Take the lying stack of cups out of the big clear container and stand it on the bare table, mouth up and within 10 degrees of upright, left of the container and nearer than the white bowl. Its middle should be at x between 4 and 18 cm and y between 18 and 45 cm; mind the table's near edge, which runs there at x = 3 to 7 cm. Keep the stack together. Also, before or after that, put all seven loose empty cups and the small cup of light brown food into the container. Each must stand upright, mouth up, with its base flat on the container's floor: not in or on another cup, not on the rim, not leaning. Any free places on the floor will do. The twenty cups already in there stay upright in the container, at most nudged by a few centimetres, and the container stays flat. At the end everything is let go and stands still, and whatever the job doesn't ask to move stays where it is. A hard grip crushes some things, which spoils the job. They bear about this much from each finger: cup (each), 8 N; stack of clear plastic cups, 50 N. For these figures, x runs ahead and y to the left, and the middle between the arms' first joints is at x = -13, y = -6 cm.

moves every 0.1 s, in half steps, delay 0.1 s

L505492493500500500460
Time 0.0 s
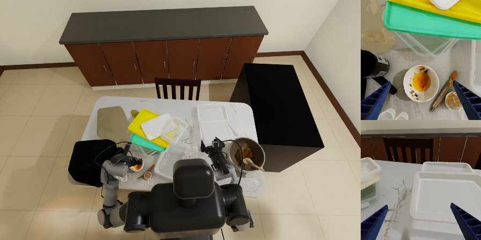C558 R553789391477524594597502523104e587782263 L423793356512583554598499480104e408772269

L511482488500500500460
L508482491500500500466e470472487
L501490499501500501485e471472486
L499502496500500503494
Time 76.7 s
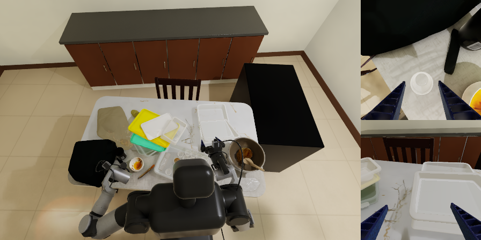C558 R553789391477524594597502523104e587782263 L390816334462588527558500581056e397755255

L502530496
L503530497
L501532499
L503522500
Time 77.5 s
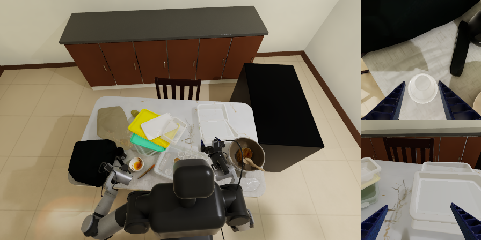C558 R553789391477524594597502523104e587782263 L390825334462588527558500581055e398757254

L501502499500500500495
L503502500500500500495
L501500501500500500495
L501500501500500500495
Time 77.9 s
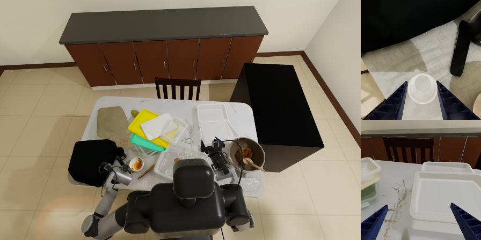C558 R553789391477524594597502523104e587782263 L390825334462588527558500581048e399758254

L501500501500500500495
L501502499500500500495
L500500500500500500495
hold
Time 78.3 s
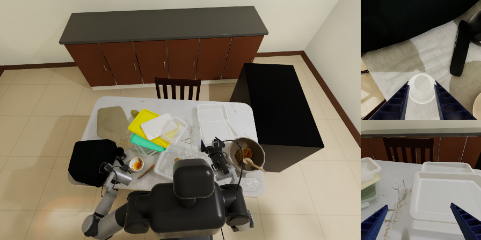C558 R553789391477524594597502523104e587782263 L390825334462588527558500581042e399758254

hold
hold
L500488500
L500476500
L497480503
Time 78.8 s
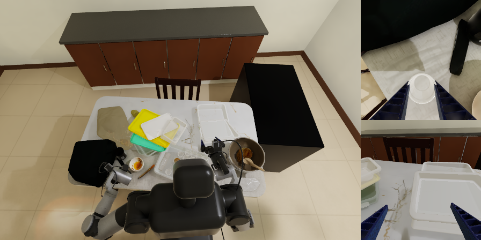C558 R553789391477524594597502523104e587782263 L391824334462589527558500581041e398757254

L499480501
L499474499
L497468503e483476502
L497470500e483472502
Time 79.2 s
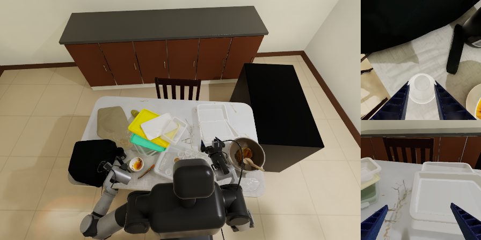C558 R553789391477524594597502523104e587782263 L391820334462589527558500581041e397756255

L497478500
L500480500500502500500
L500474500
L499468501501504501500
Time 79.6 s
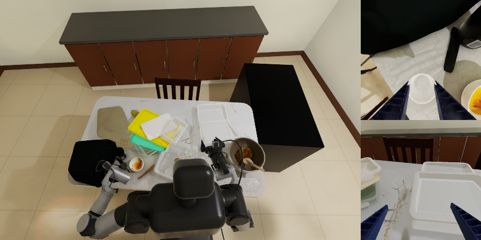C558 R553789391477524594597502523104e587782263 L391815334463589527559500581041e395752255

L501468501e483468502
L501470499e481464503
L499474501501504501500
L507478502500508500500
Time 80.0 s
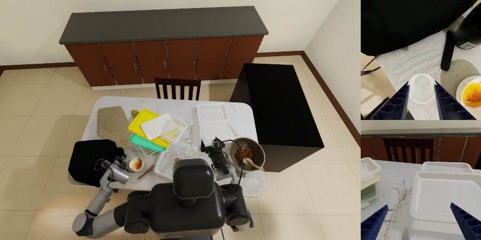C558 R553789391477524594597502523104e587782263 L391809334463588528560500580041e392747256

L517480504500512500500
L520478504501514501500e487468504
L518478502500514503500e486462502
L518478502499514501500
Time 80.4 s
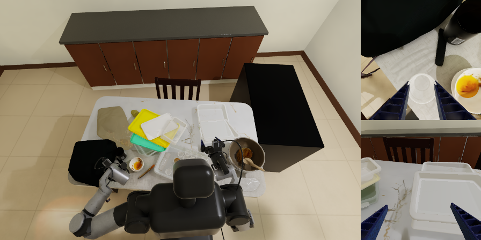C558 R553789391477524594597502523104e587782263 L395805335466588532567499574041e390743256

L513484502500510500500
L501492501
hold
hold
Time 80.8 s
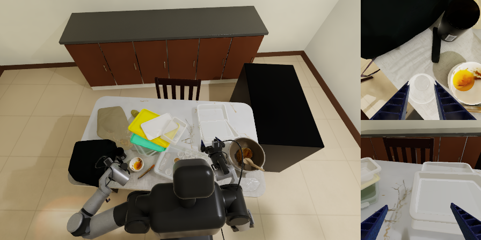C558 R553789391477524594597502523104e587782263 L397803335467588533571500571041e389740256

hold
L505502503500502500500e500502503
L523506511499510496500e502512511
L553512523498522491500e503524521
L579516534498532489500e507536534
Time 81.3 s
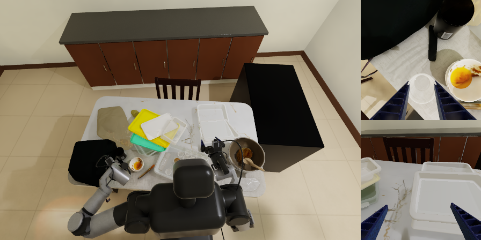C558 R553789391477524594597502523104e587782263 L400803336471589534575499566041e390742258

L602516543496542487500e509544549
L625514547498552486500e514546560
L643506549501562486500e517546570
L659498546502570487500e522544582
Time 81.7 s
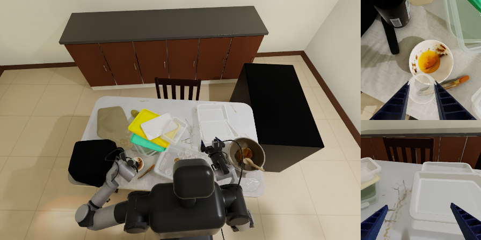C558 R553789391477524594597502523104e587782263 L423806345491592539592493538041e392750268

L668488540505576490500e527538594
L668480529506580495500e533530600
L663474518509582498500e537520601
L653472506510580499500e540508599
